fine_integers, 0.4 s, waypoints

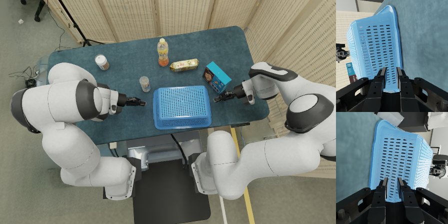R 364 -341 87, -11 84 -54, -13 52 84, 18. L 372 107 70, -4 -86 -52, 11 51 -85, 18. Camera -5 -37 1078, 30 -1 -95, -6 -100 -1
36358,-34089,8673,2534,-27120,-14974,1790,37226,10680,6990,1789,27090,-15338,1820

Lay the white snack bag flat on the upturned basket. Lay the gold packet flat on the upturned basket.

36349,-31268,14427,5003,-27759,-13424,5797,39446,16003,7669,4894,27463,-14134,5835
